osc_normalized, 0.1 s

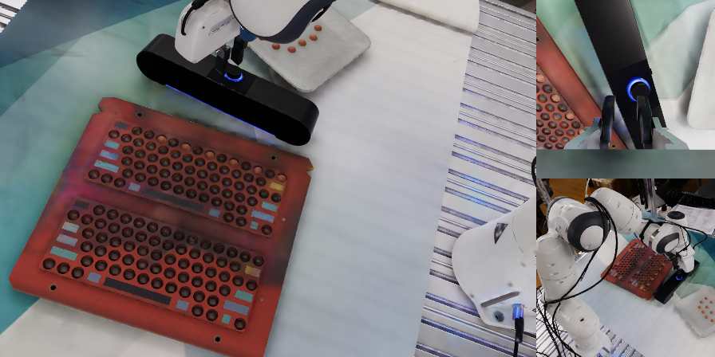R 512 -118 109, -1 0 -100, -41 -91 0, 24. Camera 385 415 733, 1 -50 -87, -93 -31 18

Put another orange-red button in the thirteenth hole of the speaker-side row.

[-0.041, -0.083, 0.002, 0.002, 0.004, 0.094, 0.45]
